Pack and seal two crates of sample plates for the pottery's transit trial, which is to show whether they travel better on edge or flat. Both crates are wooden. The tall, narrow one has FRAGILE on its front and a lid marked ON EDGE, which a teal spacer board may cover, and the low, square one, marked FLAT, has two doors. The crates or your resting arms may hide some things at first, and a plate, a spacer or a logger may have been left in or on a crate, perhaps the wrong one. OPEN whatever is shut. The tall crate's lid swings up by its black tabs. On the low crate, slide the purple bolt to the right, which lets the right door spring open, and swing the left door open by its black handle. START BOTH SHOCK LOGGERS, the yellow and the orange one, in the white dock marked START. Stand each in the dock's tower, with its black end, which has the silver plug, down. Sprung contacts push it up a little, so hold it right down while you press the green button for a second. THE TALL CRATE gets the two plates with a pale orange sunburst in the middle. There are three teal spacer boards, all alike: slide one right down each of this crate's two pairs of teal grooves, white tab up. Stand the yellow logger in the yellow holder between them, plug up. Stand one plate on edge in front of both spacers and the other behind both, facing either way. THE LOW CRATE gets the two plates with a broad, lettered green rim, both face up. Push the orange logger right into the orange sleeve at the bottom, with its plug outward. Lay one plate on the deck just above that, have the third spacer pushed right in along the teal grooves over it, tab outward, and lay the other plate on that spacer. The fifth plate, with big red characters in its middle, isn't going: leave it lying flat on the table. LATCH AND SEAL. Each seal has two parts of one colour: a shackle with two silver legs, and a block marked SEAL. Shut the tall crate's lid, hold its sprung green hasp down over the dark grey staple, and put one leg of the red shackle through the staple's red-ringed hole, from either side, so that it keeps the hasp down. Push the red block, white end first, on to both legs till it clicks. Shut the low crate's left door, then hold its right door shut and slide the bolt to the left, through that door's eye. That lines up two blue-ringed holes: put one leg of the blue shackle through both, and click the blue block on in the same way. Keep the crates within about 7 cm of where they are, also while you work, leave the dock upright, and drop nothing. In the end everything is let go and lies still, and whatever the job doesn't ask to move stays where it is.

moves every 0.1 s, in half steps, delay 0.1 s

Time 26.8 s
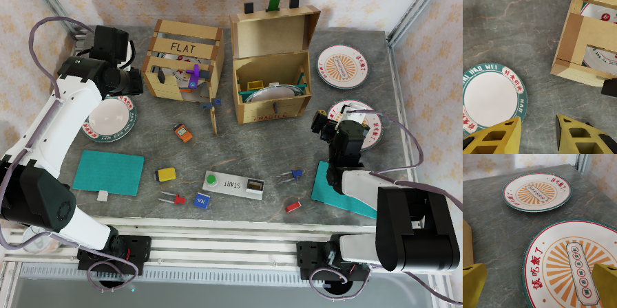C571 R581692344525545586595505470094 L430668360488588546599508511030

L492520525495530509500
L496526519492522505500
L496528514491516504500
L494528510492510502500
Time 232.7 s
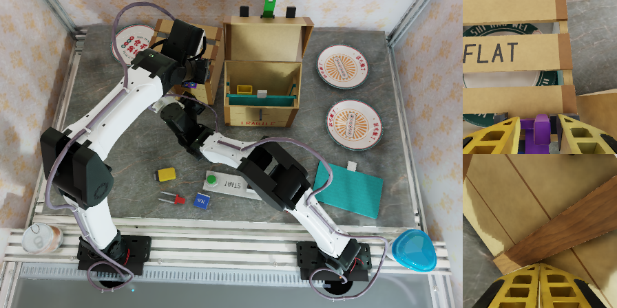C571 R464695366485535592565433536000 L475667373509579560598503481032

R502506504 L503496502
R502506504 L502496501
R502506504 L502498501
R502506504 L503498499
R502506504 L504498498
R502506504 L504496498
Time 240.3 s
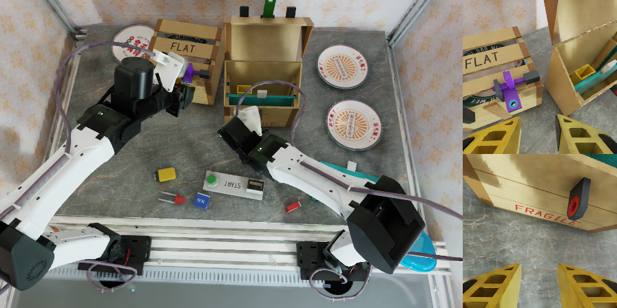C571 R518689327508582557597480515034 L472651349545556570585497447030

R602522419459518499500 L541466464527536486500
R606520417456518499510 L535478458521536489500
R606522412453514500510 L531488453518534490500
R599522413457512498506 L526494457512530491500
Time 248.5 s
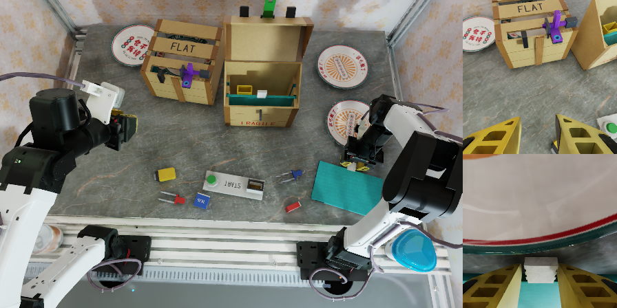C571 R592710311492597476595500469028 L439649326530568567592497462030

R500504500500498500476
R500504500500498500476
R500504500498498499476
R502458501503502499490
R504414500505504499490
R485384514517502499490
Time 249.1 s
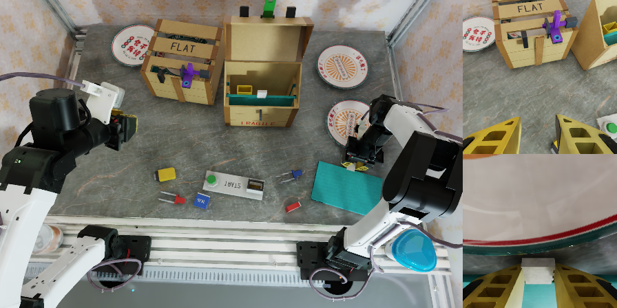C571 R592710311492597475595500469025 L439649326530568567592497462030

R465358528531498500490
R443348533542496497490
R429350532544494496490
R421356530545496495490
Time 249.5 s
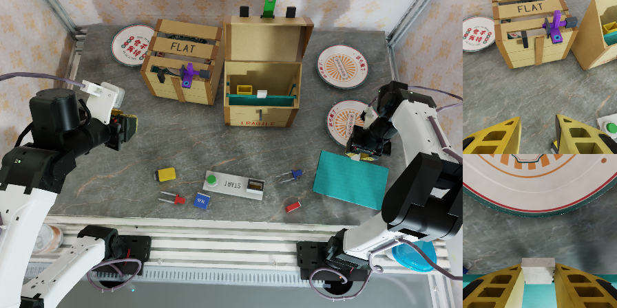C571 R589694316494599491596503472025 L439649326530568567592497462030

R422358528548498494490
R421356530554500492490
R421354534555502494490
R422354537558504493490
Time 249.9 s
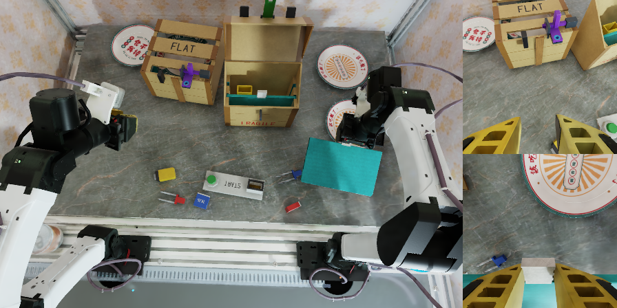C571 R576676321497599513598505479025 L439649326530568567592497462030

R424356541561504492490
R429358541563506491490
R432354548566508491490
R435350561572510492490
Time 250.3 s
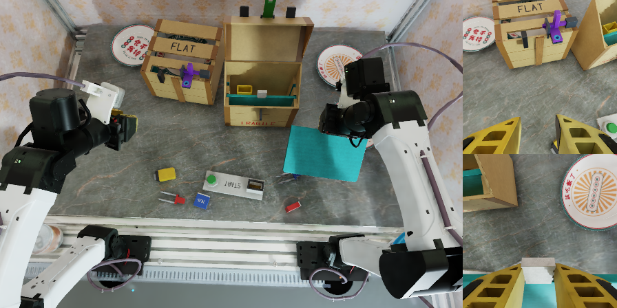C571 R561661324498594533599507487025 L439649326530568567592497462030

R435346569578510495490
R444360574575512496490
R451368578572512497490
R459376580569512497490
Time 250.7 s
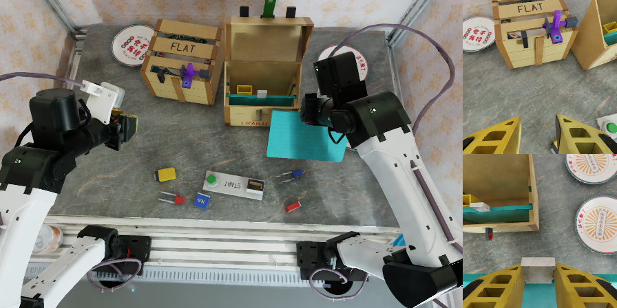C571 R548649330500585553600504493025 L439649326530568567592497462030

R450372584571510498490
R438368588575506499490
R429376590575504499490
R430384589574504500490
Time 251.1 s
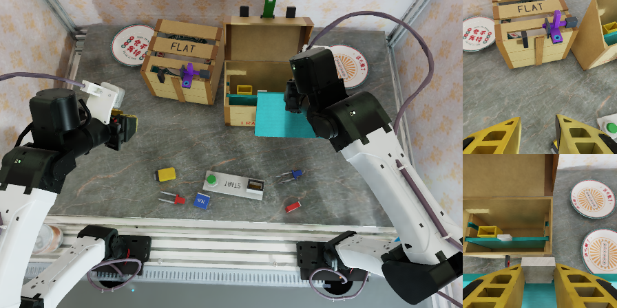C571 R539641339502571570600501496025 L439649326530568567592497462030

R455396571563506503490
R460396570562506505490
R462396571565506504490
R462404563560504506490
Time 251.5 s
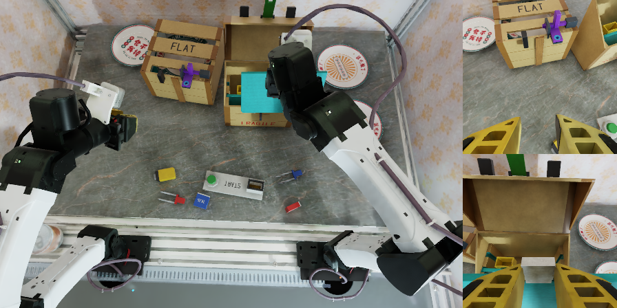C571 R530634349502554584600499499025 L439649326530568567592497462030

R461420561555504505490
R467426555550504507490
R472428551547504507490
R478432536541504509490
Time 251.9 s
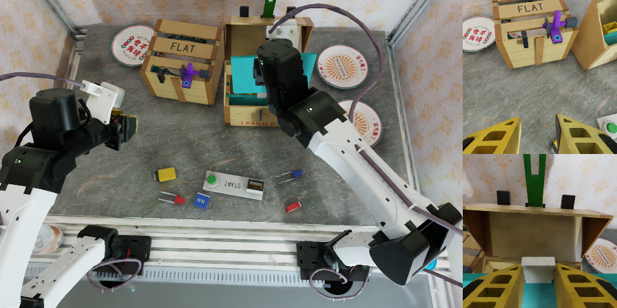C571 R524633357501541591600496501025 L439649326530568567592497462030

R490442524534506509490
R498448515529508510490
R500454512525508513490
R503460511523508512490
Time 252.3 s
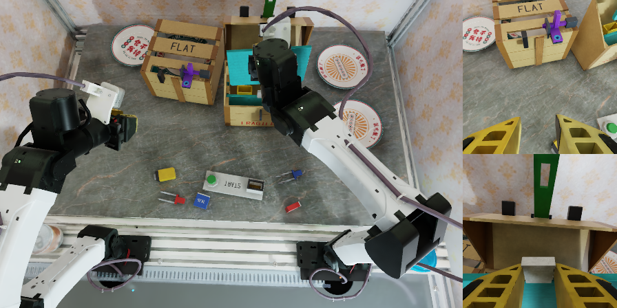C571 R522633361500535594600495502025 L439649326530568567592497462030

R503464511521508512490
R504464512521508512490
R503464511521508512490
R502460508521508512490
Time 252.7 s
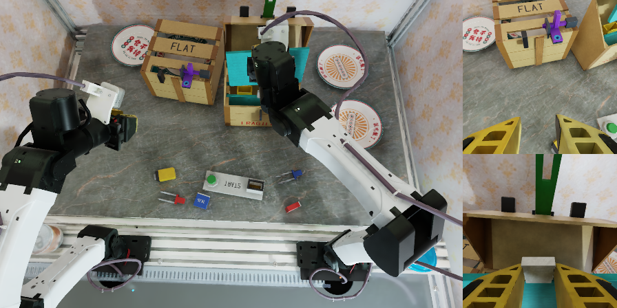C571 R521635362500535594600495502025 L439649326530568567592497462030

R502456508521508512490
R505450508521508512490
R506448506521508512490
R506448506521508512490
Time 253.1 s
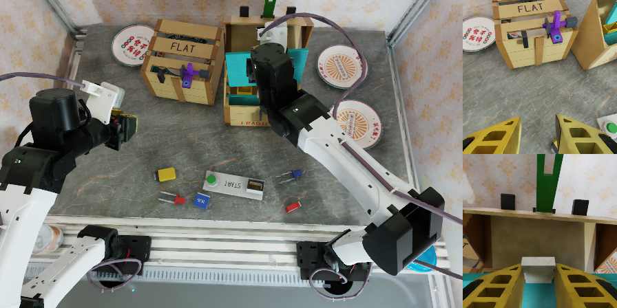C571 R521636362500535594600495502025 L439649326530568567592497462030

R506448506521508512490
R504452505519508511490
R503458502515506509490
R502466501512502507490
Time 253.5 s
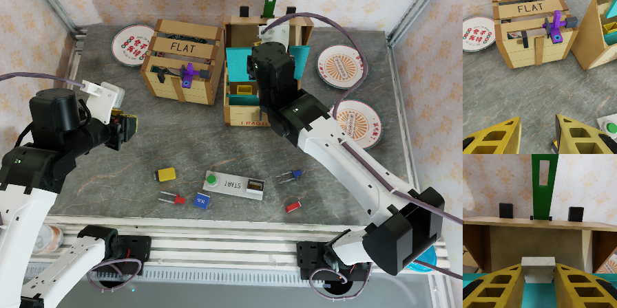C571 R522634363502531595600497499025 L439649326530568567592497462030

R501476498508502507490
R499482497506500506490
R500488496
R502490497
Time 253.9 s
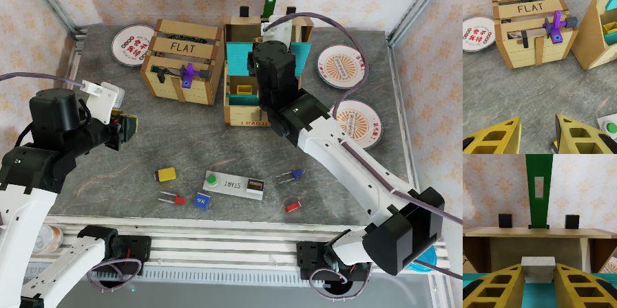C571 R522631364503527596600499497025 L439649326530568567592497462030

R501492494
R501494494
R500496496
hold
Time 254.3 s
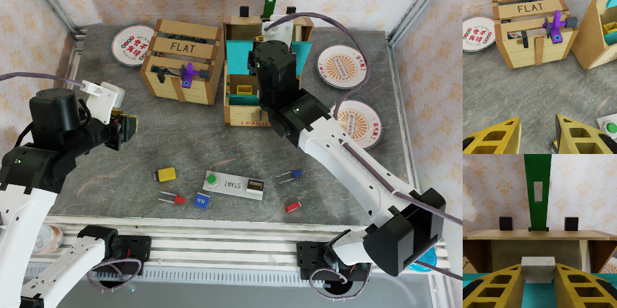C571 R522630363503526597600500497025 L439649326530568567592497462030

hold
R498504499
R500504500
hold
R498504499
R498504499
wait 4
R496514502
R495526504499500502490
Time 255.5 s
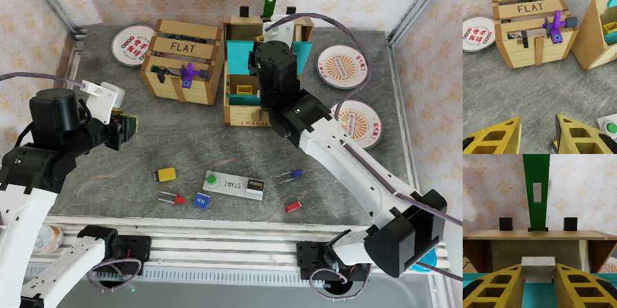C571 R523630363503526597600500497025 L439649326530568567592497462030

R497536505500500504490
R499534506502500508490
R499526506505500510490
R496512507505498510490
